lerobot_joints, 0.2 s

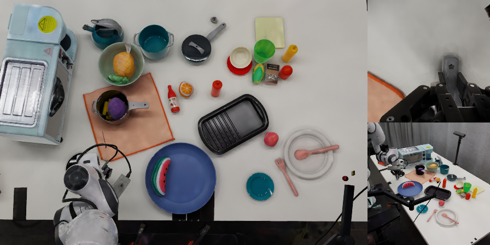R joints 19 10 9 -152 -5 162 -21, 366 210 19, 0 0 -100, -82 58 0, 24. Camera 302 -82 1384, 21 1 -98, 2 -100 0
{"j1.pos": 19.5, "j2.pos": 9.5, "j3.pos": 9.2, "j4.pos": -151.8, "j5.pos": -4.9, "j6.pos": 162.0, "j7.pos": -21.5, "grip.pos": 27}

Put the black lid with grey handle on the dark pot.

{"j1.pos": 18.9, "j2.pos": 2.1, "j3.pos": 10.3, "j4.pos": -151.9, "j5.pos": -0.9, "j6.pos": 154.8, "j7.pos": -24.9, "grip.pos": 0}
